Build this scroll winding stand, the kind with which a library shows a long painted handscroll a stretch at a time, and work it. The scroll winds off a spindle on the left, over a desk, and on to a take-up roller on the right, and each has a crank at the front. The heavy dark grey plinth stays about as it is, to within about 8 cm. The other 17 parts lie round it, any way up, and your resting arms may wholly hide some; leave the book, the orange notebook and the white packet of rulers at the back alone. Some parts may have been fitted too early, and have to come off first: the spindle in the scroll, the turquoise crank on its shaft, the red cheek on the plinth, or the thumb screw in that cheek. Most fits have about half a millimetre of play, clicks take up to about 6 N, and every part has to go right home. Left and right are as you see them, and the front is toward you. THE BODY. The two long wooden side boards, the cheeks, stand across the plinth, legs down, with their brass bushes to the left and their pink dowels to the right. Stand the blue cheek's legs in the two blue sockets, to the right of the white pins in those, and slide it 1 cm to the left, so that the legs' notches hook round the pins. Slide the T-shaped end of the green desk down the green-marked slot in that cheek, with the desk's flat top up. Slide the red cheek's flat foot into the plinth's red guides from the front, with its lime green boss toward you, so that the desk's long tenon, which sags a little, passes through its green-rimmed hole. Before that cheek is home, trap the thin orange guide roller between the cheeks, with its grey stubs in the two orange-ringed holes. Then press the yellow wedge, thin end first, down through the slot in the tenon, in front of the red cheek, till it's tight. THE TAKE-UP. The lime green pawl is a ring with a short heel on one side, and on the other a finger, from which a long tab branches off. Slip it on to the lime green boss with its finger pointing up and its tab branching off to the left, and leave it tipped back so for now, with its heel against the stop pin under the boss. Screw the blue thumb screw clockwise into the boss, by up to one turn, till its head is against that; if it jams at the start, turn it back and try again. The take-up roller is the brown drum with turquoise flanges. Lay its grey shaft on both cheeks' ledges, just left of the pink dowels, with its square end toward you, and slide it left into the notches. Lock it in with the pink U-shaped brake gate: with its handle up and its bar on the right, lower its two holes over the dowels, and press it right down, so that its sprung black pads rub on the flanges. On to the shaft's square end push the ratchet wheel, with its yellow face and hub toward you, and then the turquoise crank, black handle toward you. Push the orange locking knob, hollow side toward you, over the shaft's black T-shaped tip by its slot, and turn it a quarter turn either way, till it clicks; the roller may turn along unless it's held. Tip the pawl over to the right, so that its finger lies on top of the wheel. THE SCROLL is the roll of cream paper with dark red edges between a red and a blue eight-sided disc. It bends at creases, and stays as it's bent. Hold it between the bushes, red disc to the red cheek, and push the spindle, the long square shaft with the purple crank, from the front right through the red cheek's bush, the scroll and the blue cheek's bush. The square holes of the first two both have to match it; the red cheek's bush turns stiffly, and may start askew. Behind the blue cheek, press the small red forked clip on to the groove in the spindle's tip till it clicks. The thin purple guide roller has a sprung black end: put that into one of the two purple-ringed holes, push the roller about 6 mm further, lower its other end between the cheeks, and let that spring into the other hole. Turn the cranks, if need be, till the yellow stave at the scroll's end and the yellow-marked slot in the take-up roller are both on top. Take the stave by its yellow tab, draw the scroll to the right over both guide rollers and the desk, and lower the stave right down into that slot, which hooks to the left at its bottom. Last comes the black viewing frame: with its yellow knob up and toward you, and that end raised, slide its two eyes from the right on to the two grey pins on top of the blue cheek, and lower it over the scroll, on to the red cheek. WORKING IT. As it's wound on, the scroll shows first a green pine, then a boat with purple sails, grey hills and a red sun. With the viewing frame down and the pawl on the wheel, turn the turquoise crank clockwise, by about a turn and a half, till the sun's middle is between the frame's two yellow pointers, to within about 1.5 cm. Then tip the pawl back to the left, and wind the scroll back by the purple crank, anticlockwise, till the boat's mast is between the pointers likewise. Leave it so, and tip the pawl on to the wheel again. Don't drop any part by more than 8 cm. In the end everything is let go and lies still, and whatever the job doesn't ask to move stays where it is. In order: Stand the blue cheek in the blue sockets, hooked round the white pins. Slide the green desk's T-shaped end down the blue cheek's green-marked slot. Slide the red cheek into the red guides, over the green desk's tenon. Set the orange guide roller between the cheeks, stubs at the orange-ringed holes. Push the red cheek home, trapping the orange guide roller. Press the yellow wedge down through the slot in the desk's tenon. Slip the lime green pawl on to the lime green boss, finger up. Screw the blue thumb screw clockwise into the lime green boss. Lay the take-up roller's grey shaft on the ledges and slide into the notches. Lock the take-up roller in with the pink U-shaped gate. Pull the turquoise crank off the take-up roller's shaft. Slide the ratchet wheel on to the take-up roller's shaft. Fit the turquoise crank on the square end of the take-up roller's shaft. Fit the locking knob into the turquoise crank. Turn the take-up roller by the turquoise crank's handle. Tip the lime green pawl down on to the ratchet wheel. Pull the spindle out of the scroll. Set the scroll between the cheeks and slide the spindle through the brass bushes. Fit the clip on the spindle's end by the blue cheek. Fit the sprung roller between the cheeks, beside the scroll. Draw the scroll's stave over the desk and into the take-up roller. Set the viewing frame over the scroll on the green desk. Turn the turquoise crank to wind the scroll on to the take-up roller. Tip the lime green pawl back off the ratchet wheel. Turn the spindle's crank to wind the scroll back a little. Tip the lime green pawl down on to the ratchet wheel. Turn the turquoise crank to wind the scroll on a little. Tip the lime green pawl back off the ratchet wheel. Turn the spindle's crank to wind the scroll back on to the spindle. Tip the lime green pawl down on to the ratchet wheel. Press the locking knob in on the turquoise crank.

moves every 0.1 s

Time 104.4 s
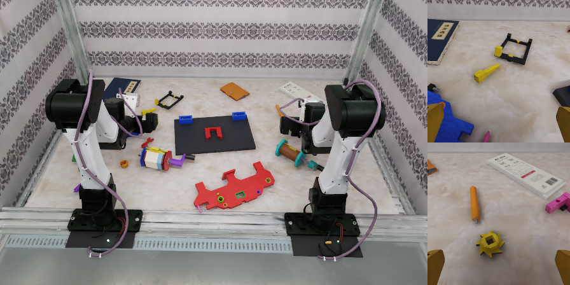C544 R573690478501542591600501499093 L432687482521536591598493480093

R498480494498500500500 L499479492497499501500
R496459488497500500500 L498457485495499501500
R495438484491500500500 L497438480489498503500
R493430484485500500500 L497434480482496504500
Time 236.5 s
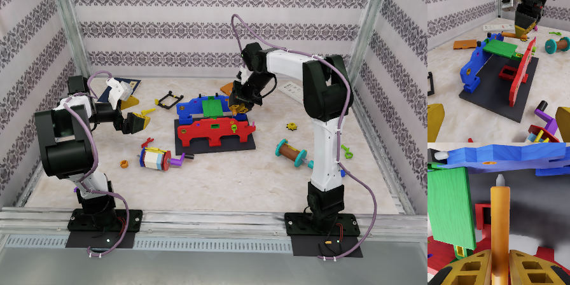C544 R514676475454587517589545508013 L444659452583529547549500413092

R489480500505500507490
R491479501505500507490
R492480500504500507490
R492479499504500506490
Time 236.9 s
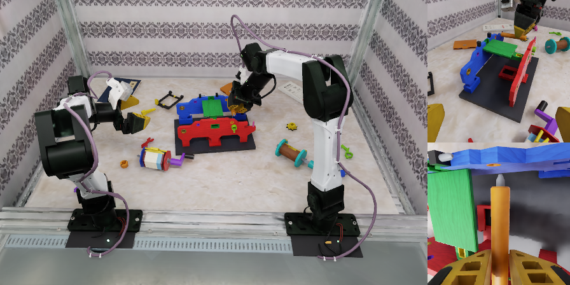C544 R513676475453587517588546508013 L444659452583529547549500413092

R492479499504501506490
R493482499503501505490
R494488499502500504490
R497496500
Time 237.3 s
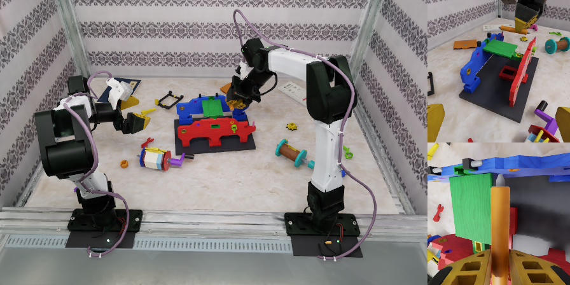C544 R511670475449583521586550510013 L444659452583529547549500413092

hold
R500502500
R500502501
R501502501
R500502501
R500502501
R500502501
R500502501
R500502501
R500502501
R501502501
R501502501
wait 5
R499507504502500501490
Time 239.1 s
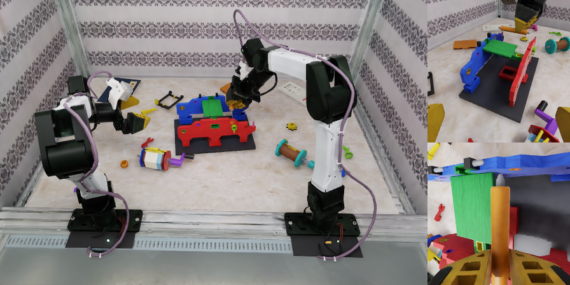C544 R511670475448583520586551509013 L444659452583529547549500413092

R497511508504500501490
R497512508504500501490
R498515505
R499516502
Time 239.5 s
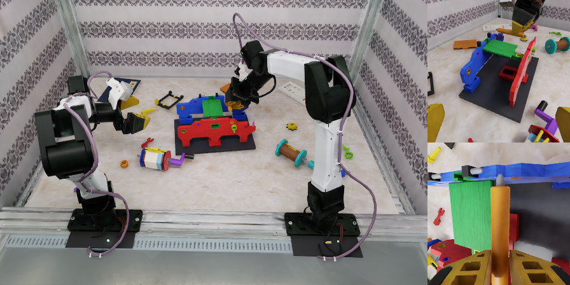C544 R510673477447582523585552511013 L444659452583529547549500413092

R500516501
R500513500
R501511498499500499490
R502510496
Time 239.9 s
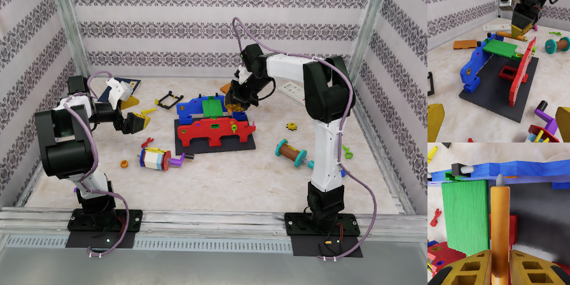C544 R510675477447582523585552511013 L444659452583529547549500413092

R503512493497500498490
R504513492496500498490
R503510493497500498490
R503509494497500499490
R503509494497500499490
R503509494
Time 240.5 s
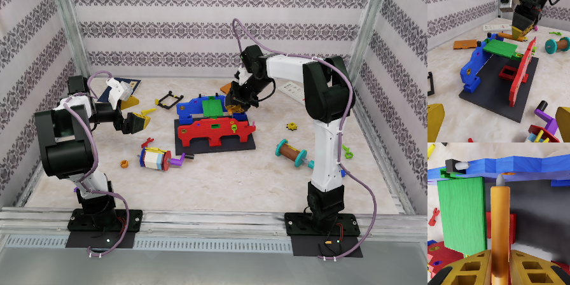C544 R510676476448582522585551511013 L444659452583529547549500413092

R503509494497500499490
R503507495
R502504497
R501501499
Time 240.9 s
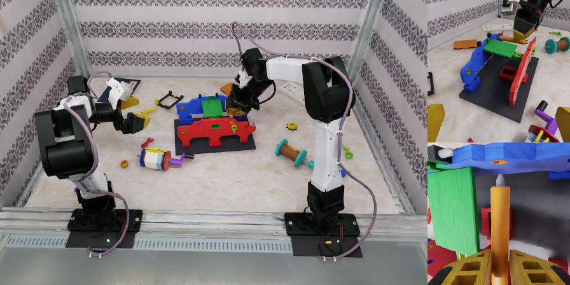C544 R511678475449583520586551509013 L444659452583529547549500413092

R500500499
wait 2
R499500502
R498501505499499500490
R498502506
R498500506
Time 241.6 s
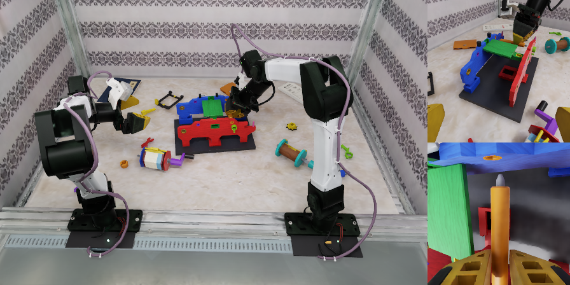C544 R511681475449584518586550508013 L444659452583529547549500413092

R498494505
R498490506
R498489506
R499492505
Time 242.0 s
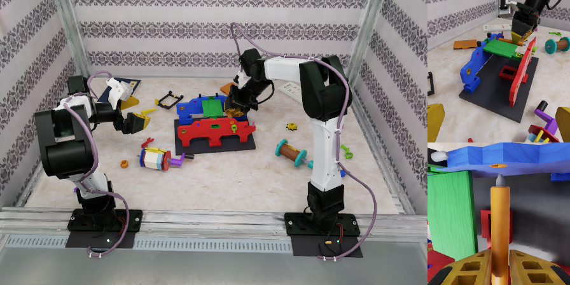C544 R510679476448583519585551509013 L444659452583529547549500413092

R500497501
hold
hold
hold
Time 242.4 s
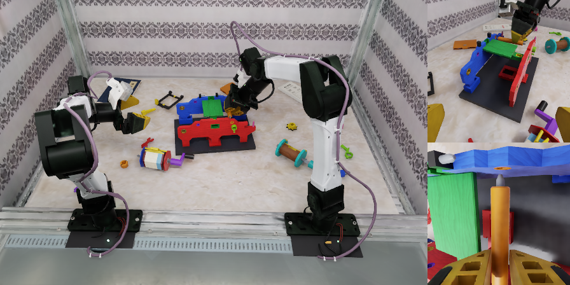C544 R510679476448583519585551510013 L444659452583529547549500413092

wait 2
R502500501
R503500502
R502500501
hold
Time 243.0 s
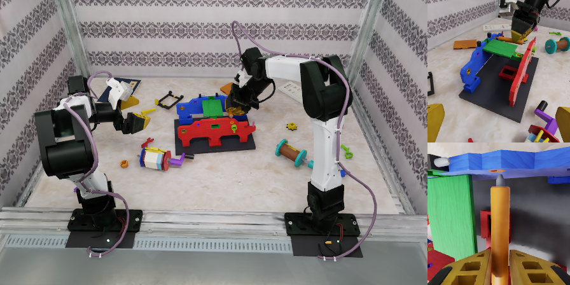C544 R511679477448584519586551510013 L444659452583529547549500413092

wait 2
R499500501
R498499502
R498499503501500500490
R498499504
R498499507504500501490
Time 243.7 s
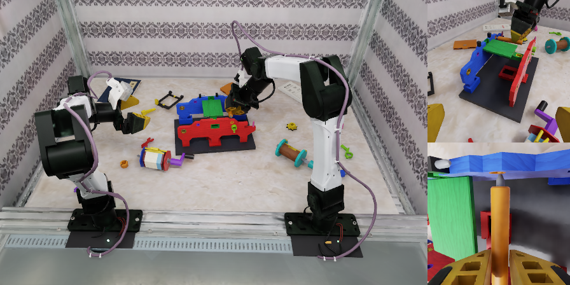C544 R511679477448584519586551510013 L444659452583529547549500413092

R498499510506500501490
R498499511506501501490
R499497512505499501490
R501496512503498500490
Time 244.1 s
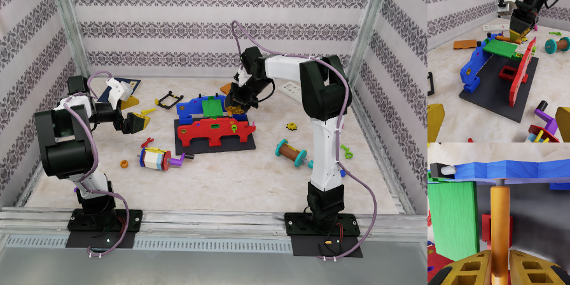C544 R510679478448583520585551511013 L444659452583529547549500413092

R500496511501500500490
R499494508499502500490
R498495504501504500490
R497496503503505501490
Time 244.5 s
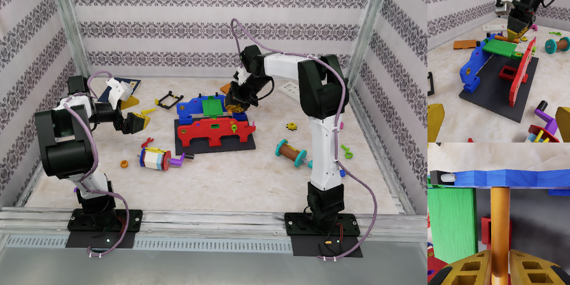C544 R510678480448583519585551511013 L444659452583529547549500413092

R498497504504504501490
R501497505504502501490
R501496504503502500490
R501496503503502500490
R500496502503501500490
R501496503503502500490
R501496503503502500490
R501496503503502500490
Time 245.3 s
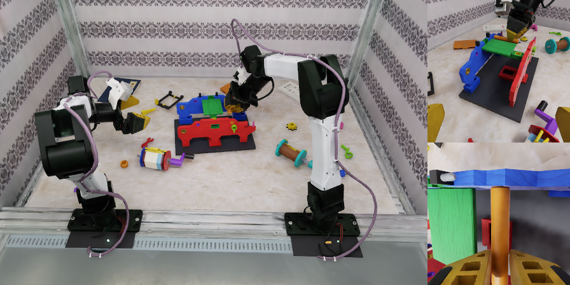C544 R510679480448583520585551511013 L444659452583529547549500413092

R501496503503502500490
R501496502503501500490
R501496502
R501496502
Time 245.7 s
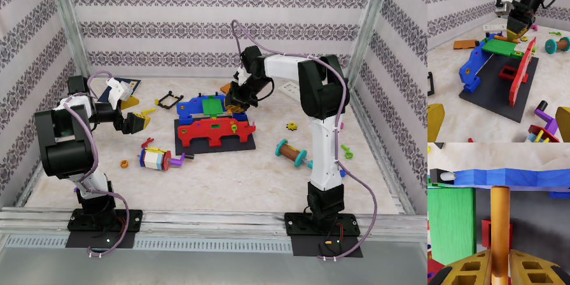C544 R510679480447582521585551511013 L444659452583529547549500413092

R501496502
R501496502
R501496502
R500496502
R500496502
R500496501
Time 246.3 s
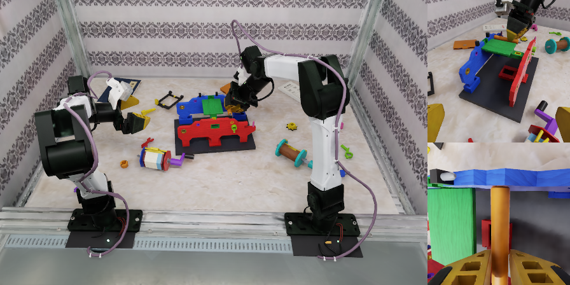C544 R510679480448583521585551511013 L444659452583529547549500413092

R500496501
R500496501
R499497501
R499497501
R499497501
R499497501
R499497501
R499497500
R499497501
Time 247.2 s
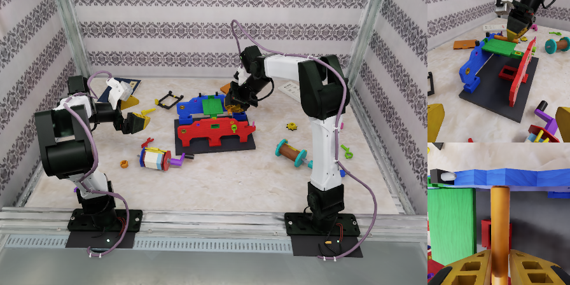C544 R510679480448583521585551511013 L444659452583529547549500413092

R499497501 L492496493500499501460
R499497501 L484492486500497502460
R499498501 L479488481501497502460
R499498501 L482485476501499502460
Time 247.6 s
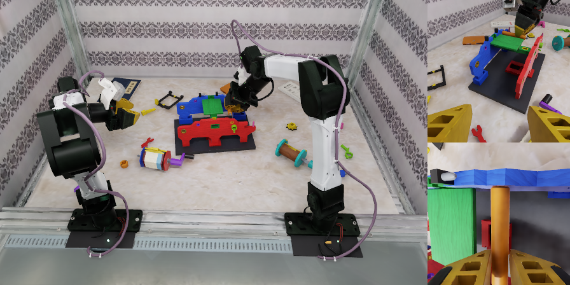C544 R510679480448583521585551511013 L437657450579532553555503416034

R500498501 L493489467502496504460
R500498501 L503496460501492505475
R500498501 L516503462501489506493
R499498501 L522512470499487507500
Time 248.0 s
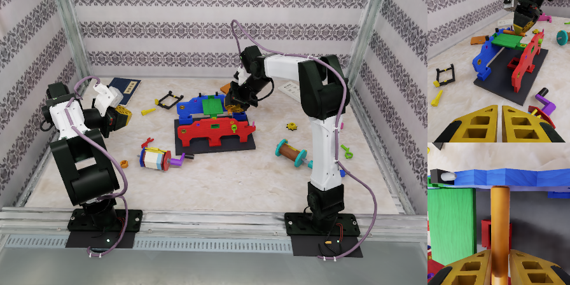C544 R510679480448583521585551511013 L439654439572533561560514421000

R500498501 L522520484495485505500
R500498501 L520520497495484504500
R500498501 L514516506497482503500
R499498501 L509514513498480502500
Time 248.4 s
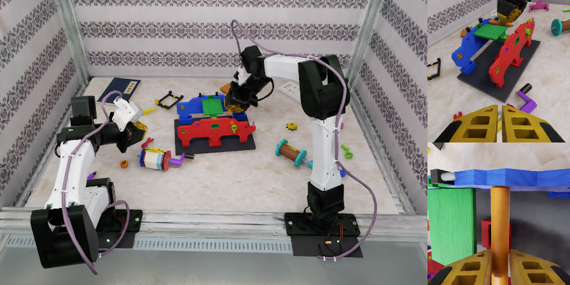C544 R510679480448583522585551511013 L450661432568539562561516422000

R499498501 L506510517500479502500
R500498501 L505507519502479502500
L506506520504479502500
R499498501 L507505521506478502500
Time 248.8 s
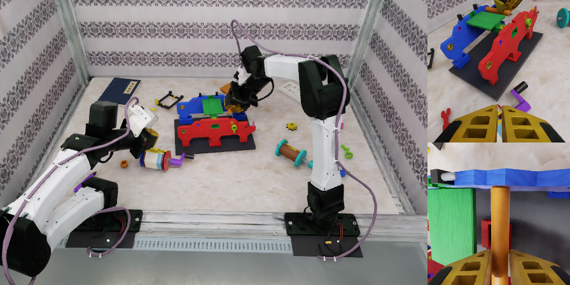C544 R510679480448583522586551511013 L457667432562545564565516426000

L511505522507478502500
L515505525507477501500
L519506528507476501500
L522505529509476499500
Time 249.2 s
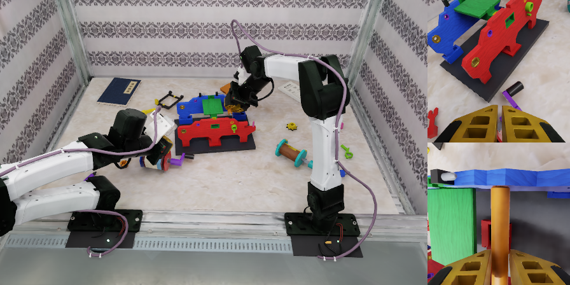C544 R510679480448583522586551511013 L466675433553552567568521430000

L517496527511478496500
L519493527512480494500
L524493526512482493500
L522489522511485492500
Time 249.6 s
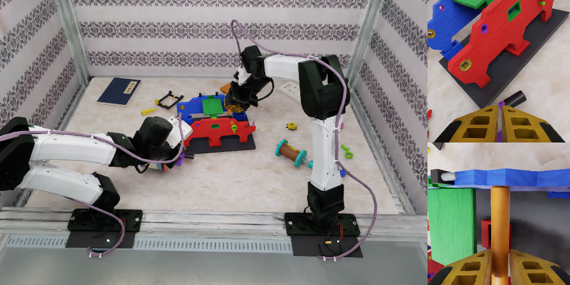C544 R510679480448583522586551511013 L473682437541555573573528438000

L527489521510487491500
L532484523511487490500
L533480522511488489500
L536484523510489489500
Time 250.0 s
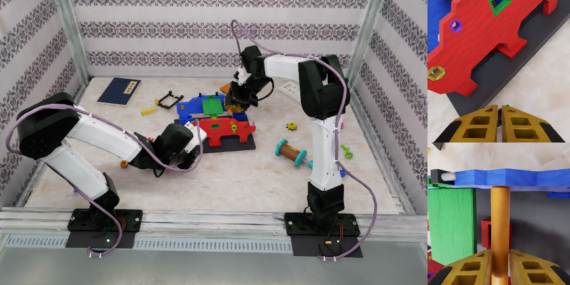C544 R510679480448583522586551511013 L481688440534555576576532443000

L536486525510490489500
L538490525509491491500
L535492523509492491500
L530491522508493491500
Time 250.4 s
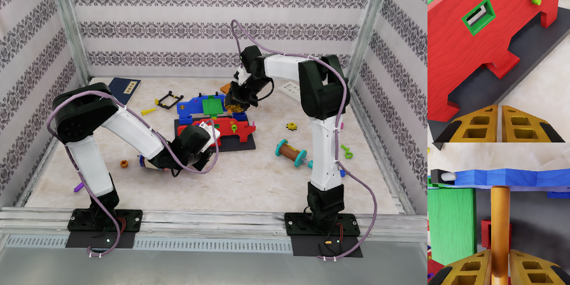C544 R510679480448583522586551511013 L490692446531553579578533447000

L525491520508493491500
L521491518507494492500
L514488515507494492500
L510488514507494492500
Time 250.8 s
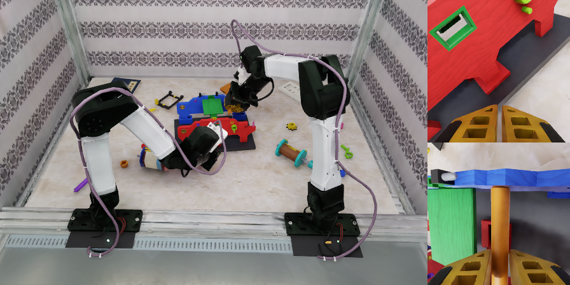C544 R510679480448583522586551511013 L496694448532552580579532448000

L508489514507494493500
L507492515506494494500
L506492516506494494500
L505491516506495494500
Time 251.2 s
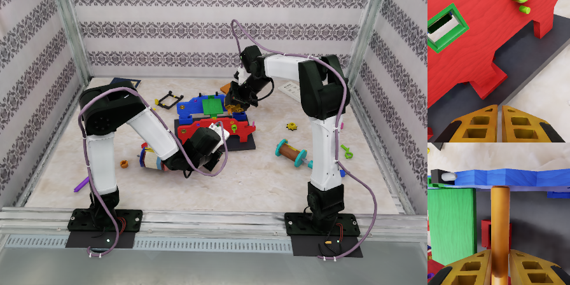C544 R510678480448583522586551511013 L497696450531551580579532448000

L505492517506495494500
L505491515506495494500
L505489513506496495500
L505487510505497495500
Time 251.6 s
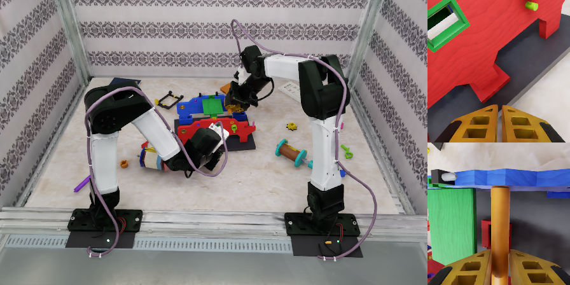C544 R510678480448583522586551511013 L497697451531550581581531450000

L505487510505497495500
L504487509505497495500
L504488509505497495500
L503489508505497496500
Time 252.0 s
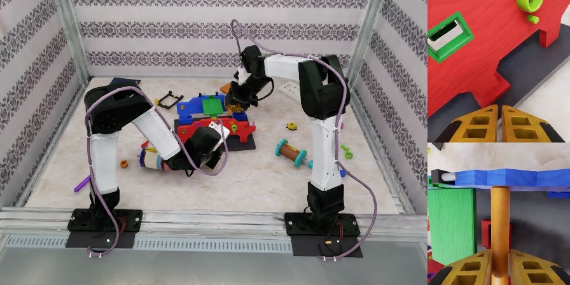C544 R510678480448583522586550511013 L498695452532548582582530451000

L501493506504497498500
L499496504502498500500
L498499502
L498500501
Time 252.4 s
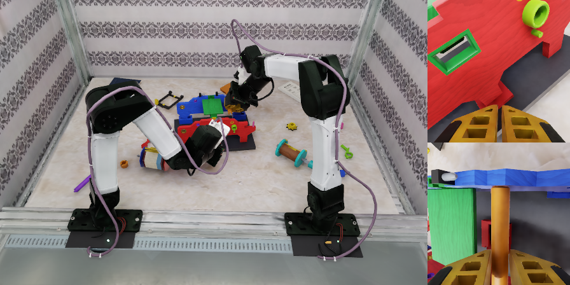C544 R510678480448583522586550511013 L498694454531545584583529453000

hold
hold
hold
R500498500497500500490 L500502503
R500497500494500500490 L501503508
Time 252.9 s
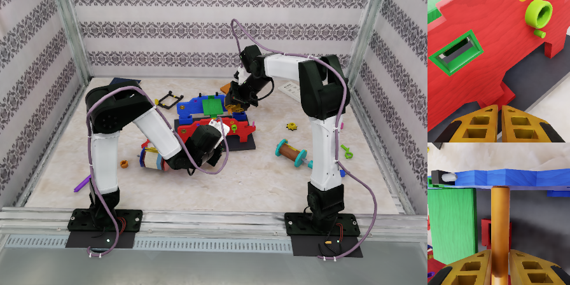C544 R510678480449584520586550510013 L498693455530545584583530454000

R500497501495499500490 L501505511499499500500
R499499503497499501490 L503506511
R499500503 L503504509
R498501504 L504501508500501499500
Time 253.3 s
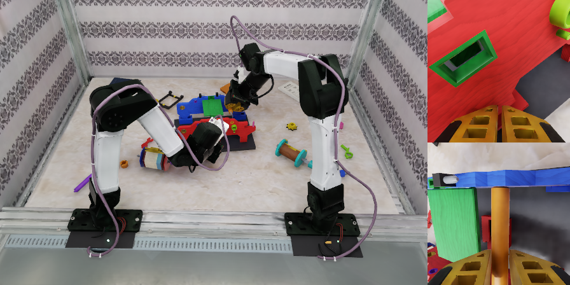C544 R511677480450585518587549508013 L497695459527545585585531457000

R498501504 L504499508
R498501504 L505499508500502498500
R498501503498499502490 L503499510500502498500
R498500502496499501490 L503500511500502498500
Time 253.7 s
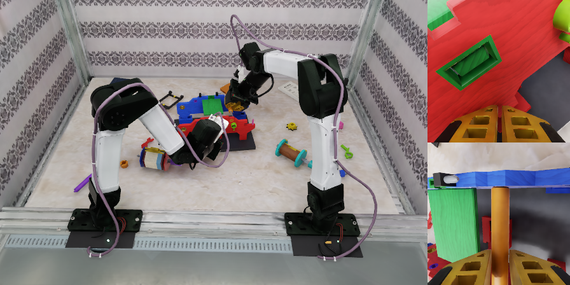C544 R511677480450585517586550508013 L496694462526544586585532458000

R499501501498497501490 L503500511500502498500
R500503500502495501490 L504500511500502498500
R499504501505497502490 L503498513500502498500
R498505501506500502490 L502497514500501497500
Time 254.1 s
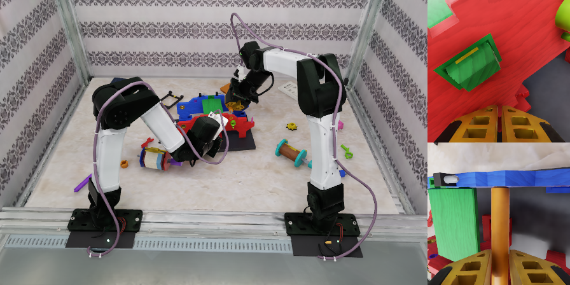C544 R511677480449585515586550508013 L496694465526544586585532458000

R497504501504502501490 L503497512500502497500
R497503500502504501490 L503497513
R496503500501504500490 L502497512
R498502500500502500490 L502497509
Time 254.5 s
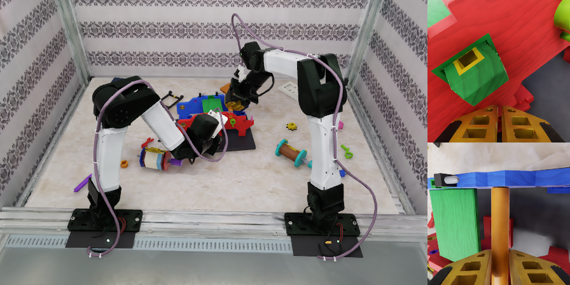C544 R510677480449584516586551507013 L496695467527545585584531457000

R500501501498499499490 L503497507
R501502501500497500490 L502496507501500497500
R501503500503495500490 L502496507501500497500
R499505500506497501490 L502497505
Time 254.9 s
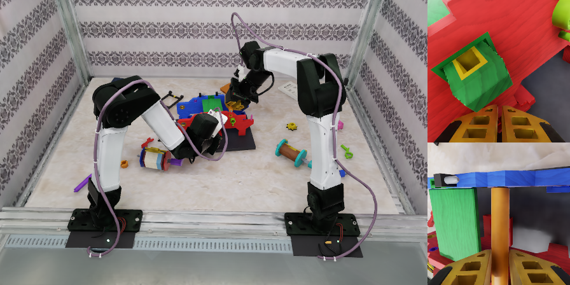C544 R511677480449585515586550507013 L496695468527545585584531456000

R498506500507500501490 L502497505
R498505500505500501490 L502497505
R498504500503500500490 L502496504
R498504500 L502496504
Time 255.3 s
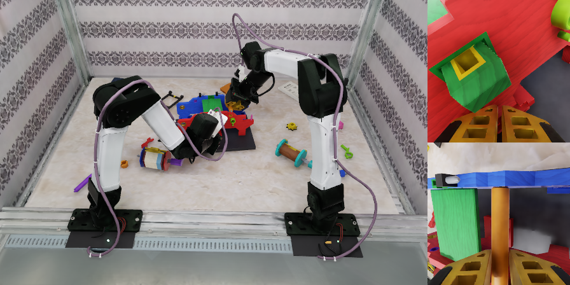C544 R511676480448584516585551507013 L496695468528545585584531456000

R498504500 L502496505
R498504500 L502496504
R498504500 L502496504
R498504500 L502496505
R499504500 L502496504
R500504501 L502496504
R500504501 L502496504
R504508495498500497490 L502496504
R508512489493501496490 L502496504
R508512489494501496536 L502496504
R507511489494501496536 L502496504
R507513486493500495527 L502496504
R511521477487501493500 L502497504
